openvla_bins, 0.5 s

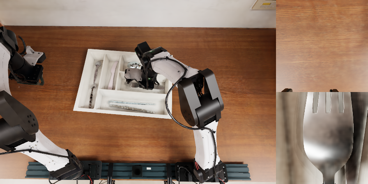R 25 -30 847, -17 39 90, 11 -90 41, 8. L -396 -37 703, 0 40 92, 100 9 -4, 25. Camera 801, 0 -39 -92

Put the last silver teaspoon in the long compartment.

127 129 128 128 128 127 0 128 128 128 128 128 128 69
